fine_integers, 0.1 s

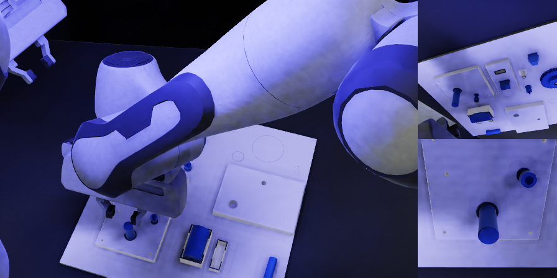R 260 174 112, -40 9 -91, -23 -97 1, 34. L 454 323 241, -40 -59 -71, 83 -56 0, 28. Camera -126 13 958, 54 3 -84, 5 -100 0
25969,17393,11186,-30123,3597,6443,3374,45410,32283,24092,23052,12272,-9584,2808

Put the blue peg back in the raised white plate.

26247,17323,9657,-30090,3618,6473,3558,45409,32279,24093,23051,12272,-9583,2998
